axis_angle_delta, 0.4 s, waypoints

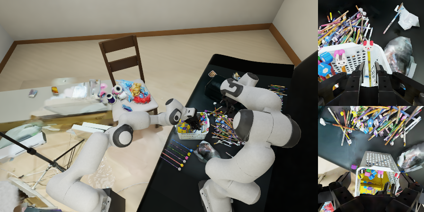R 501 -519 303, 0 24 -97, -100 -2 0, 85. L 435 -354 166, -30 -67 -68, -92 39 3, 18. Camera -155 -43 1369, 56 -2 -83, -7 -100 -3

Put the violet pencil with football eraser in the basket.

right position: 0.0 0.0 0.0; gripper: 8.5
left position: -7.0 7.1 3.3; rotation: 0.83 -0.50 -0.23 16.1; gripper: 1.8
